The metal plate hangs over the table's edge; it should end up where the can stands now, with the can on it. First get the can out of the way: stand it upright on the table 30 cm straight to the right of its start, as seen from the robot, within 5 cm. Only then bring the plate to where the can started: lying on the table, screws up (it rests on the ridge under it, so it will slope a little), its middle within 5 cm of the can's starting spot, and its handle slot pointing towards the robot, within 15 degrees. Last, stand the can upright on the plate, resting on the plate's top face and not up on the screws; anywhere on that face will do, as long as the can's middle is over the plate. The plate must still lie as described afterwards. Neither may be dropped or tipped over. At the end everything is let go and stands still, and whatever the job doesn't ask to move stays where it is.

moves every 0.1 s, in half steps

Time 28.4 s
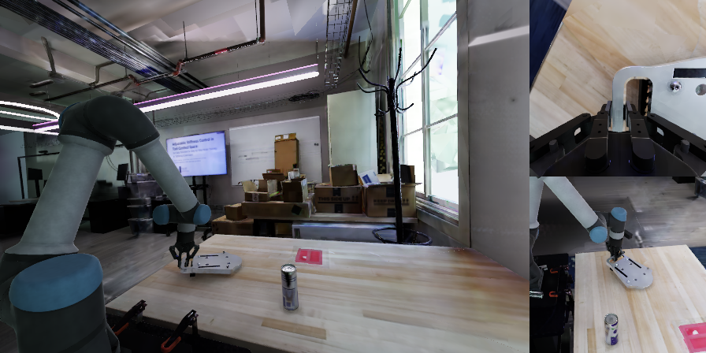C503 R402606459485599495593516534018

R533504462497482499490
R533504462498482501490
R534502459498482501490
R534502459498480501490
R533502458498480501490
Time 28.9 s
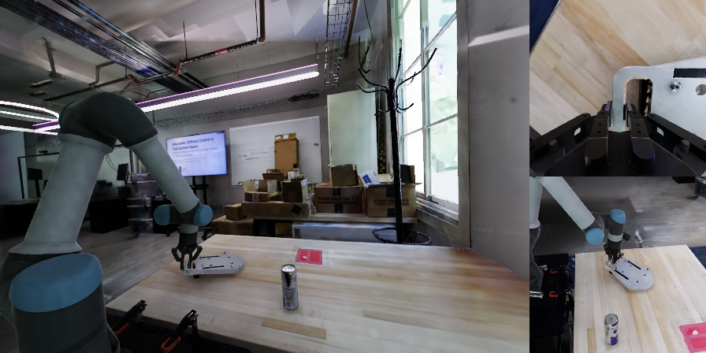C503 R407606455486599494590516542018

R530504461497482499490
R529504459497482499490
R529504459497482499490
R528504457498480501490
R530502457498480501490
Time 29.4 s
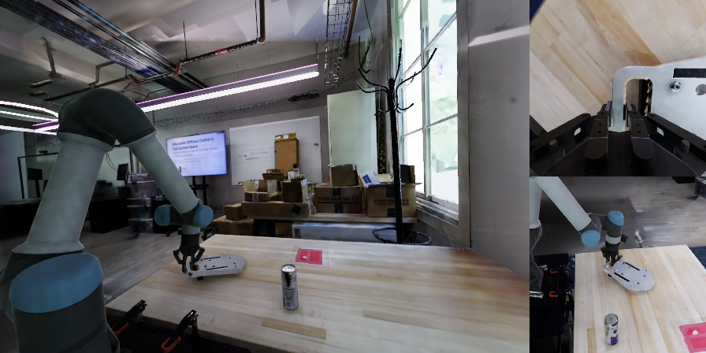C503 R411606449487599492585515551018

R530502457498480501490
R527502458498480501490
R526504457498480501490
R524504457498480501490
R525504455498480501490
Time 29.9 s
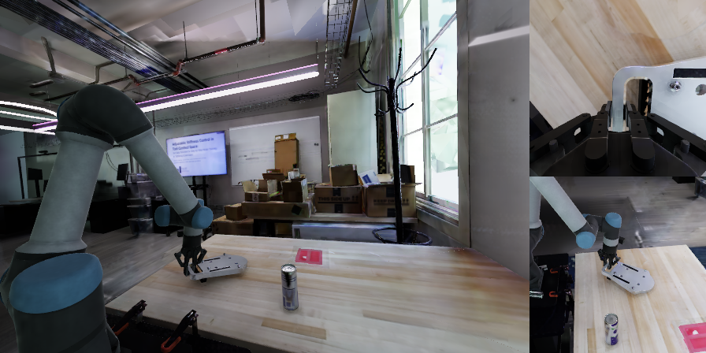C503 R416606444487599491579516559018

R524504453497480499490
R524504453497480499490
R520504455497482499490
R520502455498482501490
R519502453498482501490
